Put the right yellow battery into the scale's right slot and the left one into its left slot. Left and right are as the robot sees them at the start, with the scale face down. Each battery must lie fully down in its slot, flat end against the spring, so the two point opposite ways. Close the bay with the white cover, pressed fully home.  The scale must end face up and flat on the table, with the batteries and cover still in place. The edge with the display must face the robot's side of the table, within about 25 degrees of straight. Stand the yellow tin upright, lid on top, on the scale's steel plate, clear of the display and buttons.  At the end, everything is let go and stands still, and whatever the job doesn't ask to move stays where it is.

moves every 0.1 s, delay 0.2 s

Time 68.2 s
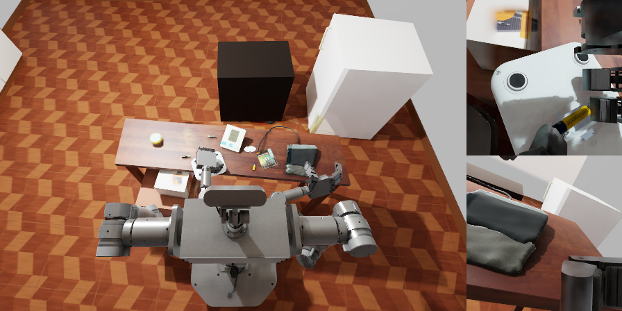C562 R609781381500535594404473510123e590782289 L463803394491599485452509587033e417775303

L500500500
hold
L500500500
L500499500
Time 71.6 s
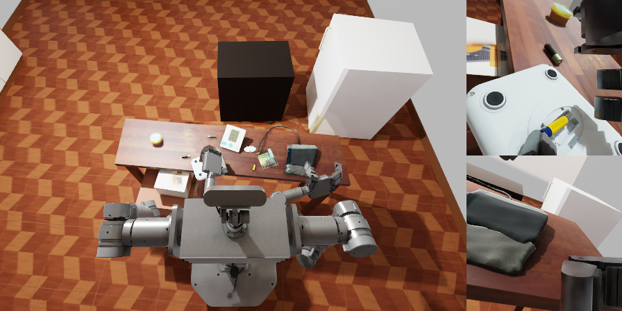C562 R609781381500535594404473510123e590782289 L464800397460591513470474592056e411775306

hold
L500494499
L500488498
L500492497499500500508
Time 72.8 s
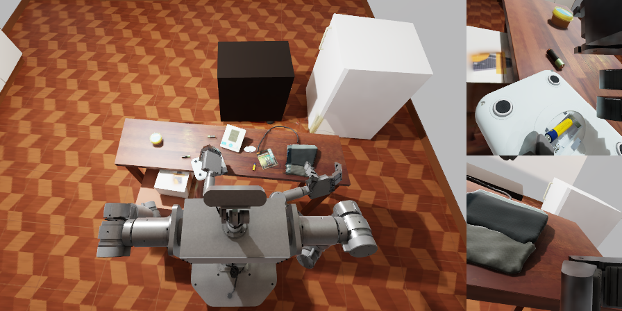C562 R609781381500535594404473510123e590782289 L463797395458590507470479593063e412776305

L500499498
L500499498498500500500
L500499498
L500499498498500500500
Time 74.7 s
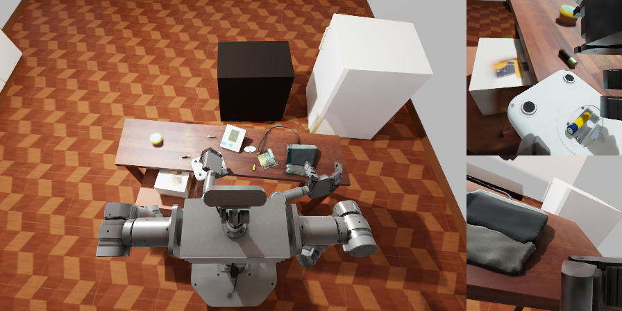C562 R609781381500535594404473510123e590782289 L464795387455589491472496596071e418775301

L502498486491500501500
L502498488491500501500
L501498488491500501509
L501497487491500501509
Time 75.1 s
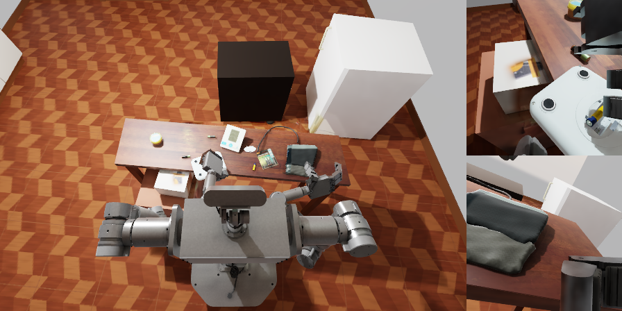C562 R609781381500535594404473510123e590782289 L464794381453585479472508596078e423774300

L501498486491500501505
L501498487492500501500
L501499487491500501506
L501501487490500502506
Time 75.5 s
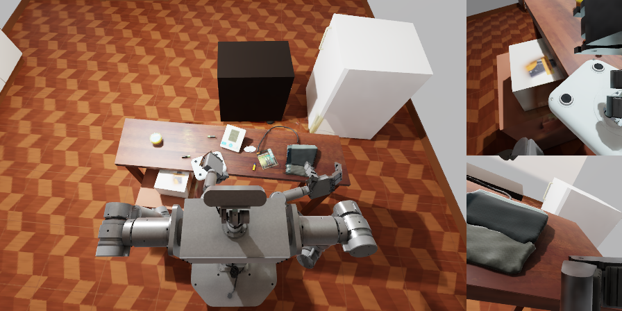C562 R609781381500535594404473510123e590782289 L464793376451581468472520594086e429772300

L501501491493500501500
L501503498
L500507502
L499506503
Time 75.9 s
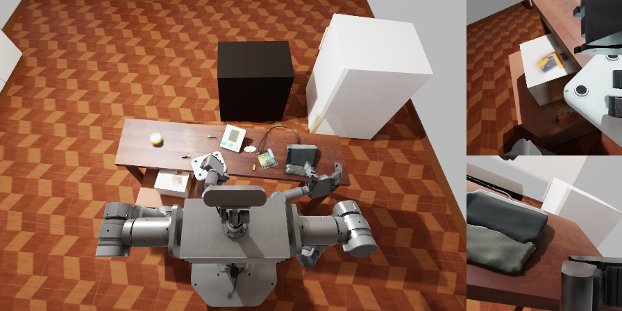C562 R609781381500535594404473510123e590782289 L465793372450577460472529592090e433771300

L498505503
L499503503
L499501503
L499501504
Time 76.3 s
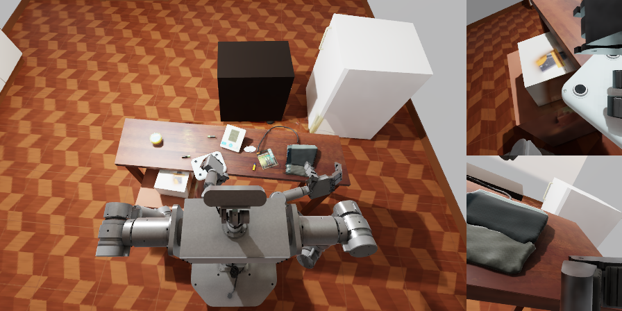C562 R609781381500535594404473510123e590782289 L464796373450577460472529592089e432771300

L499501504
L498501503
L498502503
L499502504
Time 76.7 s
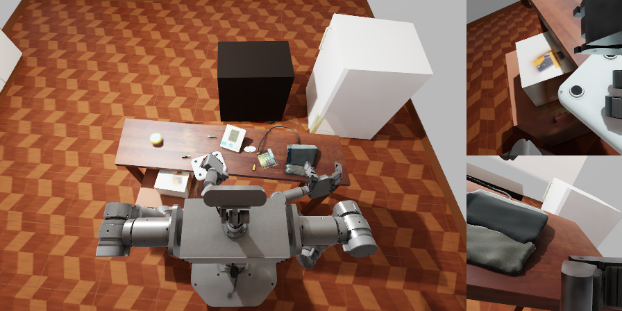C562 R609781381500535594404473510123e590782289 L464796375450577460472529592088e432771301

L498501504
L498502503
L498502503
L499502503
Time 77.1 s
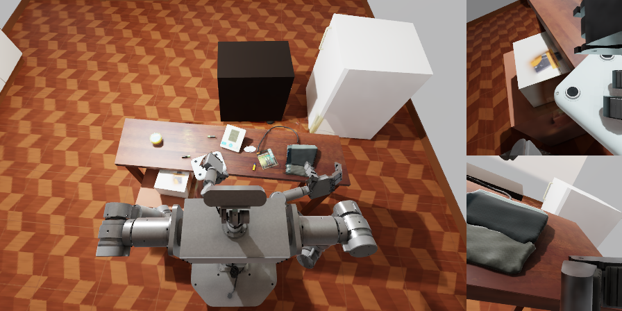C562 R609781381500535594404473510123e590782289 L464796376450577461472529592087e431771301

L498502503
L498502503
L498503502500500500505
L499502501500500500505
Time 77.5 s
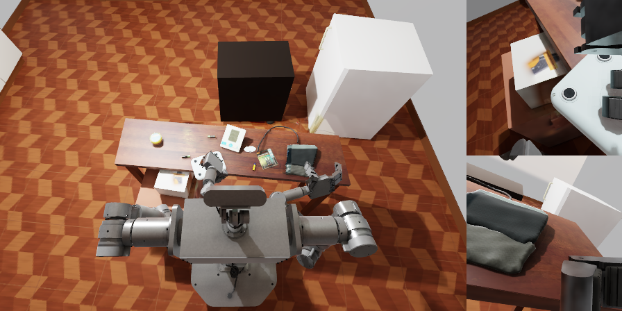C562 R609781381500535594404473510123e590782289 L463797378450578461472528592085e431771302

L499501500500500501505
L499501500500500501506
L499501500500500500506
L499495499499500500505
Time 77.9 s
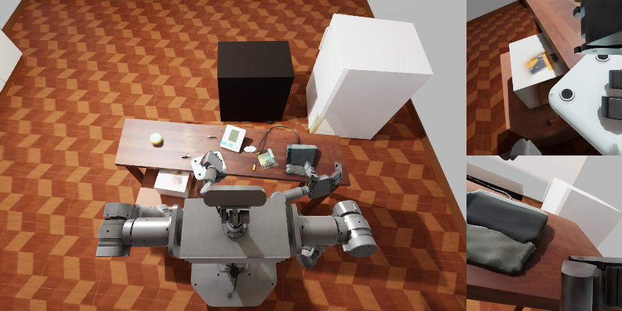C562 R609781381500535594404473510123e590782289 L463797379450578462473528592084e431771302

L499488499499500501505
L499480500500499500471
L500475500500500500469
L501485500500500500511
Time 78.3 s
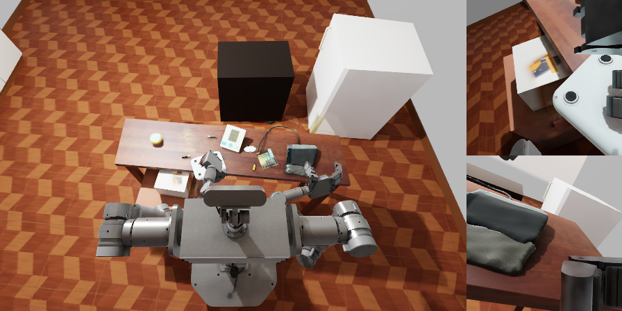C562 R609781381500535594404473510123e590782289 L462793378450577460472529591050e432770303

L501497500
hold
hold
L504500506501501499500e499500502
